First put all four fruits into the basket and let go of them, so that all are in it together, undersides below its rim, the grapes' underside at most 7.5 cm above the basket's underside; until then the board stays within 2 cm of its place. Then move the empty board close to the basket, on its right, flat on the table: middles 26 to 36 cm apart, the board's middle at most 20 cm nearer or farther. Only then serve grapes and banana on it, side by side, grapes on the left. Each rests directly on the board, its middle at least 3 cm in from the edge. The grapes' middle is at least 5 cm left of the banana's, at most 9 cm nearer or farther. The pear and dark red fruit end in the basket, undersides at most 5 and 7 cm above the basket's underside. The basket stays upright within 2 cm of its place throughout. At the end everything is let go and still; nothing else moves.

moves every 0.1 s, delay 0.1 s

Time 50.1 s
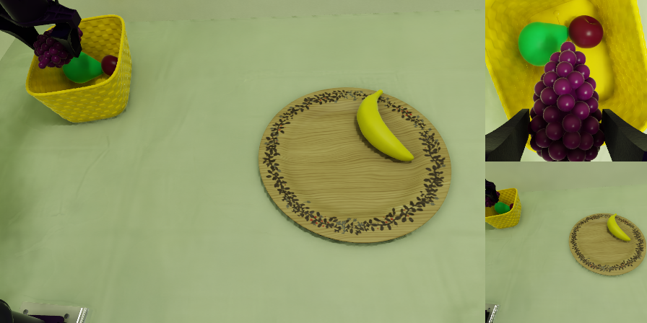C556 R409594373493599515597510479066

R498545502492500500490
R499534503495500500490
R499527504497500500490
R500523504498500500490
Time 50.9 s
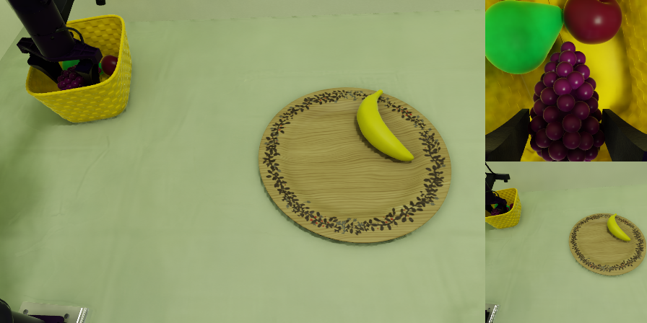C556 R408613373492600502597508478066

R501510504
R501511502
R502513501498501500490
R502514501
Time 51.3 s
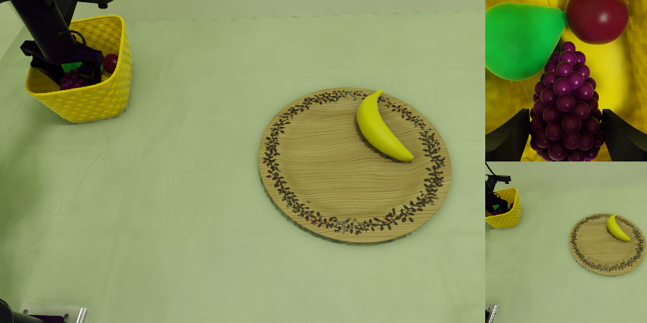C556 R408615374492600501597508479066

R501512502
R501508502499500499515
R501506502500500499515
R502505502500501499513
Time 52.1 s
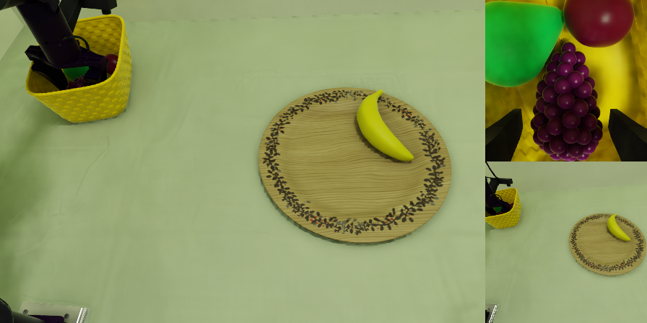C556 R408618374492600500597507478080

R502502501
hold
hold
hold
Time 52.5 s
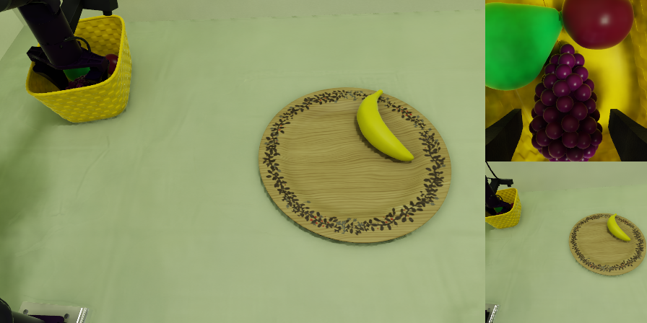C556 R408618374493600500597507478080

hold
R500484499502500501500
R500468498505500501500
R502448495509500501500
R503435492511501501500
R514440488510501500500
R525449485509500500500
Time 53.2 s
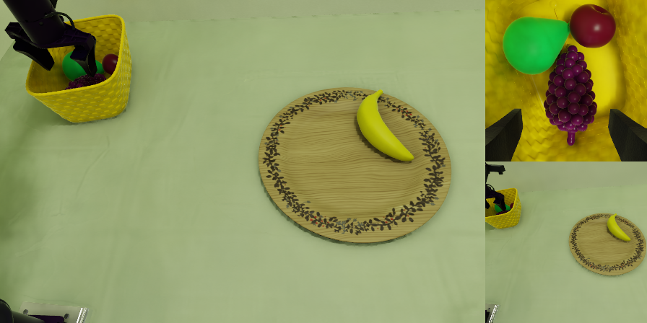C556 R409599375493599515597510479080

R536468482506500499500
R541483482504499498500
R543494483503499498500
R543498485504498497500
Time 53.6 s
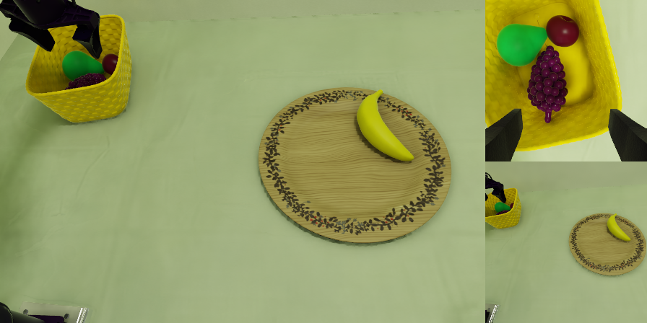C556 R421591369495598520597509479080

R543500486504498497495
R542500487504498498495
R542500487504499498500
R542500487504499498500
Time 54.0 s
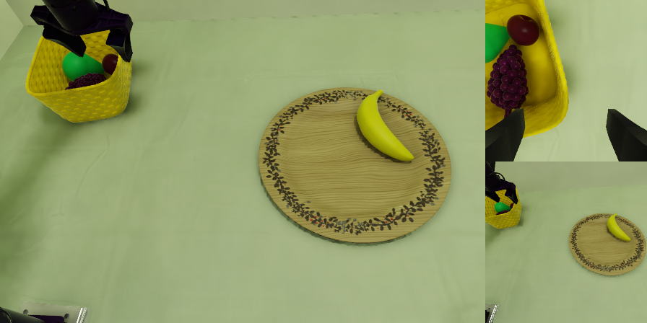C556 R436592365498597523598506481076

R542500487504499498500
R541500487505498498500
R541501486505498498500
R541501486505498497500
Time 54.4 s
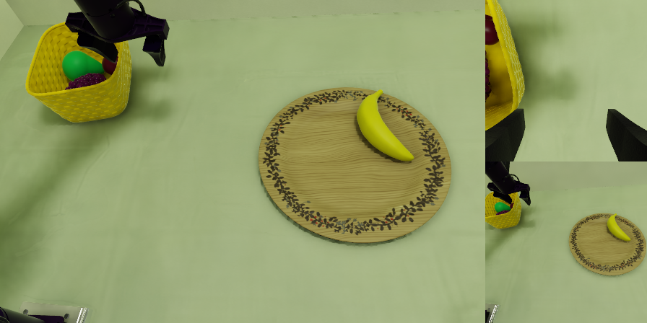C556 R450593361501596527598504483076

R541501487504499497500
R541501487504499497500
R541502487504499498500
R541504486504498498500
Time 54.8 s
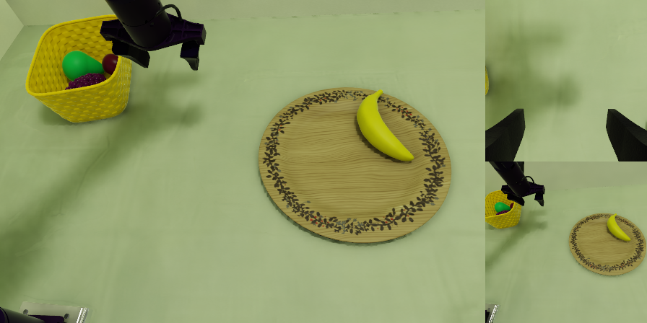C556 R463593358504595531599501484076

R541507486504498498500
R541507487504498498500
R542507488504499498500
R542506488504499498500
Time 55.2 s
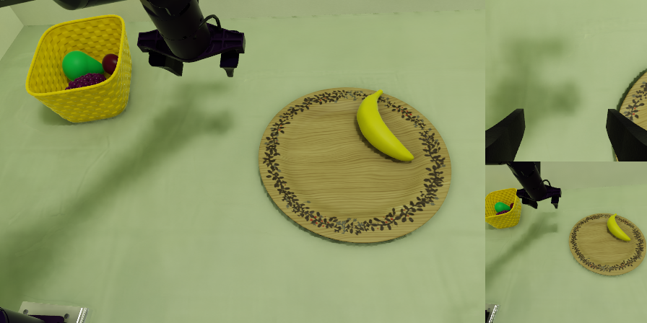C556 R478595353506593535599499486076

R543504489504499497500
R543503489505499497500
R543503489505499497500
R543503489505499497500
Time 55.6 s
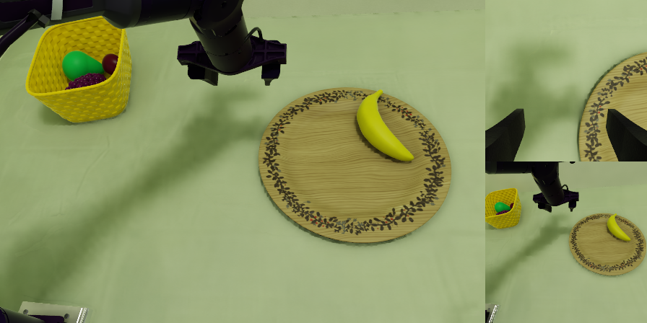C556 R492597349509592539599497486076

R543502489505499497500
R543502489504499497500
R542502489504499497500
R541503488504499498500
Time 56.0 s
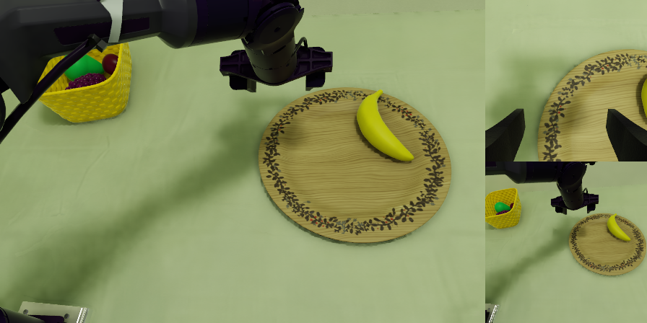C556 R507598346513589543599492487076

R540504487504498498500
R539504487504498499500
R539503487504498499500
R535502488504498499500
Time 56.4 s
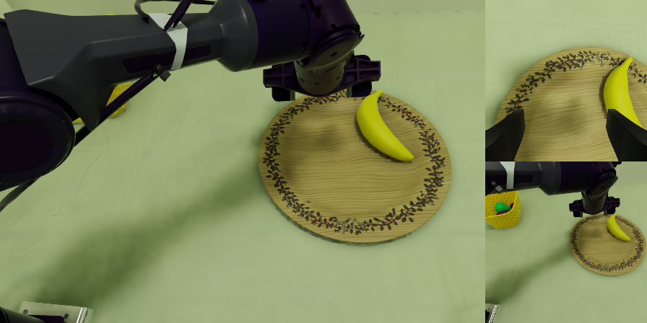C556 R522600342515587546599489488076

R525501491503499499500
R520501492503499500500
R517500494503499500500
R516500494
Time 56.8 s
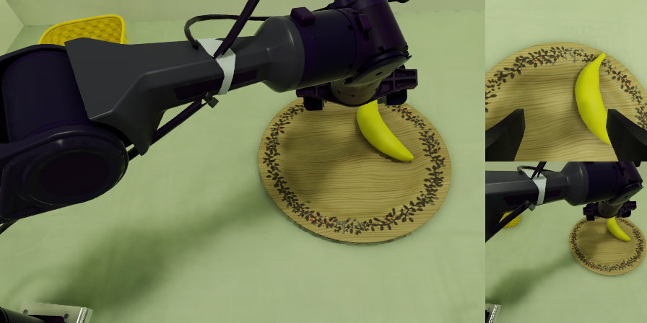C556 R531601339517586549598487488076

R514500494502499500500
R511500495
R506499497
R504499497
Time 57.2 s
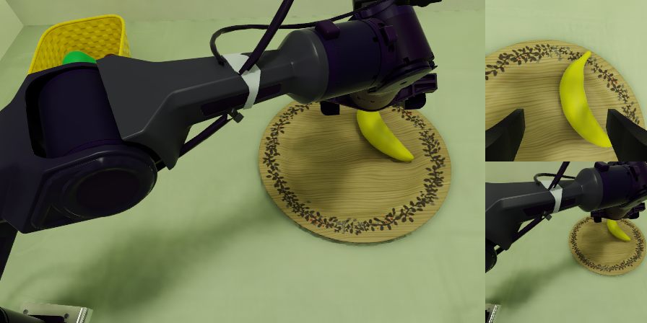C556 R535602338518585549598486488076

R505499497502499501500
R507499496
R507499495
R505499496502500501500
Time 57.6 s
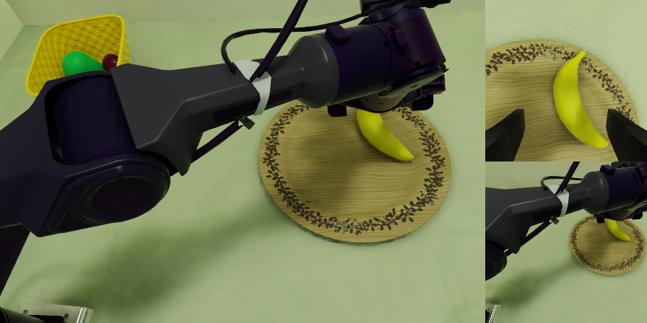C556 R537602337518585550598486489076

R502498497
R500498498
R500498499
R500498499
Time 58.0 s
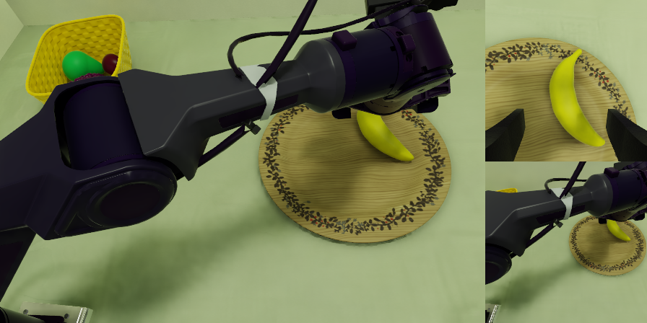C556 R538602337518585550598486488076

R500498498
R499498498
R499499499
hold
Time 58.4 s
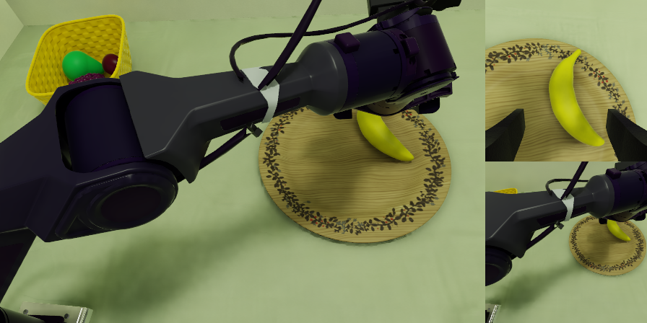C556 R538602337517584551598487488076

hold
hold
R501510506501501500500
R503521512501503501500
R504531517501503501500
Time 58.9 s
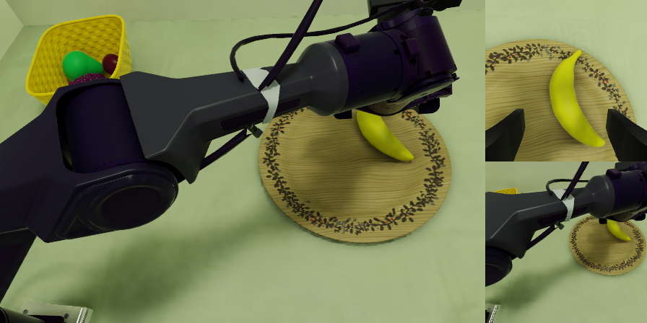C556 R539603337518584552598487487076

R504535518501503502500
R503525517
R504517515
R504513513
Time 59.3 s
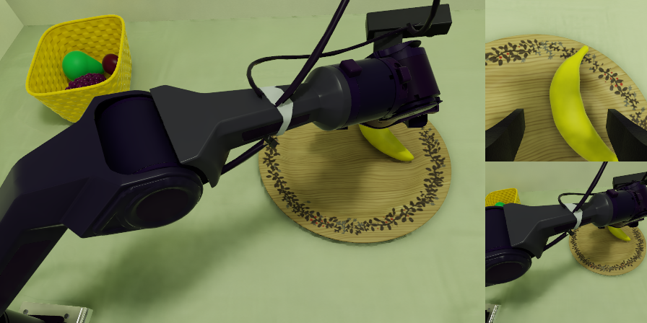C556 R539614341515584551599490486076

R504512513
R504512511
R503510510
R502506508
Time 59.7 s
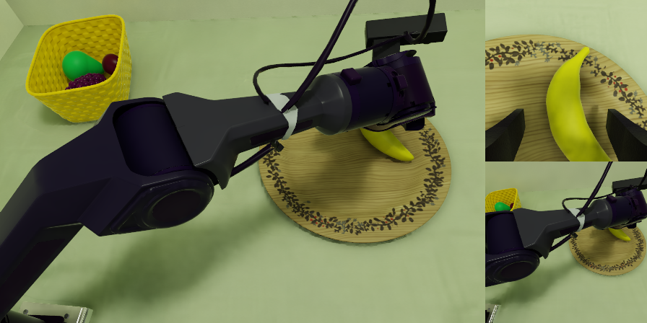C556 R540618343516584552598490486076

R502505509
R502505509
R502506509
R502507509
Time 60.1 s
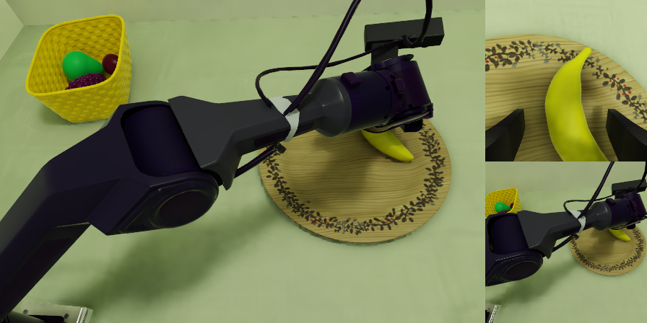C556 R540620344516584552598490486076

R502505508
R502502507501501499460
R502500506501501499460
R502499505501501499460
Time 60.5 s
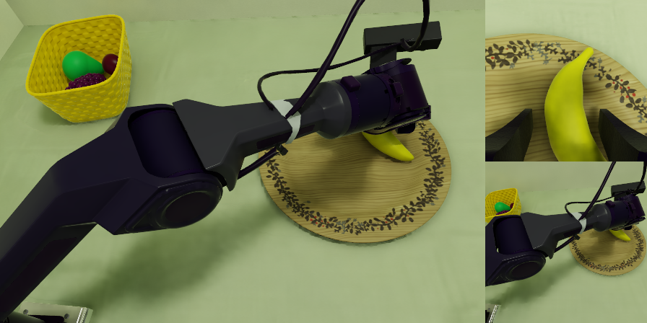C556 R540621344516584552598490486052

R500501505500501499460
R500501505500501499464
R500501504500501499465
R500501502500500500465
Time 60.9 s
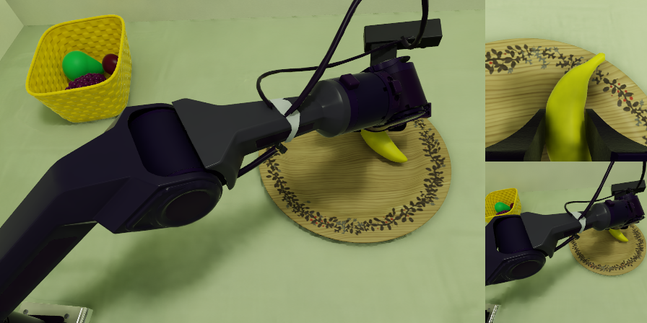C556 R541621345517584552598489484035

hold
hold
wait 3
R497487494
R495473487
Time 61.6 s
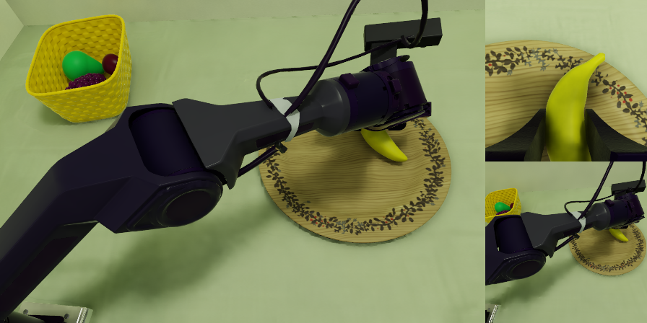C556 R541621346517583552598489484035

R487456482
R482442479500501500490
R475447483500503501490
R470459489499504502490
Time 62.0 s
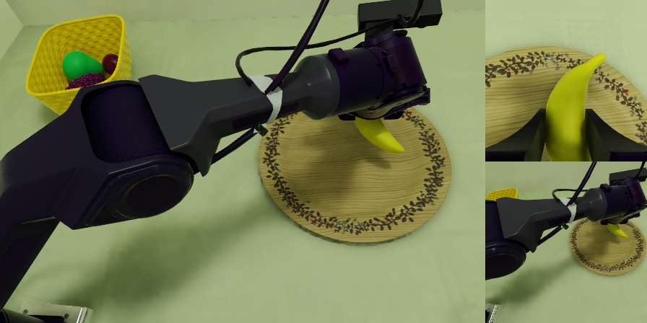C556 R535606342517584552598490484035

R464475499499505503490
R462485507499505503490
R461488512499504503490
R461489513499504502490
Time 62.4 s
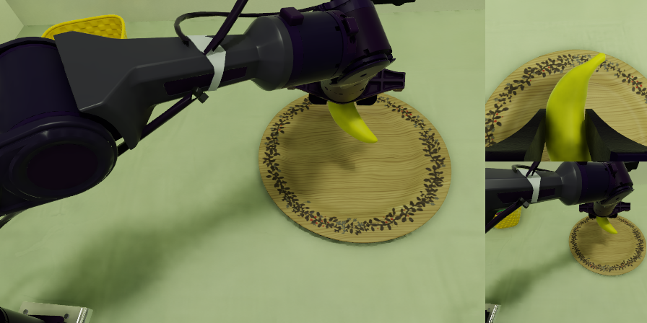C556 R522601344515585550598495479035

R462489512499505502490
R463488512499506501490
R463488511499506501490
R463488511499505502490
